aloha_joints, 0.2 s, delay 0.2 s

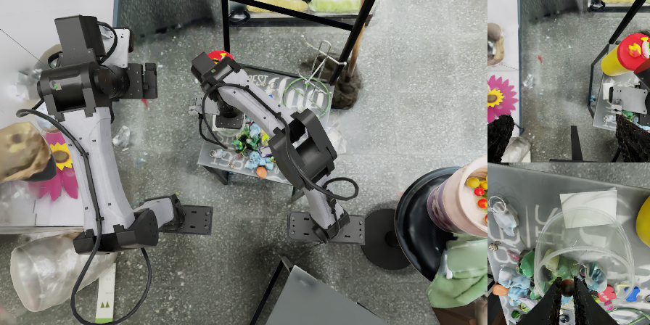R joints 44 120 97 -71 0 -43, 274 59 76, -5 -4 -100, 100 -5 -5, 13. L joints 13 77 99 -84 5 10, 273 261 318, 46 2 -89, 3 -100 -1, 94. Camera -30 -17 982, 20 4 -98, 6 -100 -3
[0.227, 1.342, 1.724, -1.471, 0.089, 0.169, 1.00, 0.768, 2.096, 1.692, -1.233, -0.004, -0.754, 0.14]

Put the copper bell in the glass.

[0.227, 1.342, 1.724, -1.471, 0.089, 0.169, 1.00, 0.760, 2.113, 1.594, -1.092, -0.010, -0.756, 0.09]
